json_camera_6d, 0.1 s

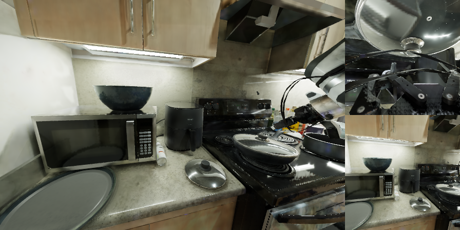R 491 69 545, -40 51 76, -85 9 -51, 84. Camera 335, 3 -98 -21
{"arm": {"position": [0.491, 0.069, 0.545], "rotation": [0.330, 0.856, -0.399, -0.854, 0.090, -0.513], "gripper": 0.084}}

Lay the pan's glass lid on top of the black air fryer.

{"arm": {"position": [0.484, 0.094, 0.577], "rotation": [0.327, 0.853, -0.407, -0.859, 0.089, -0.504], "gripper": 0.084}}
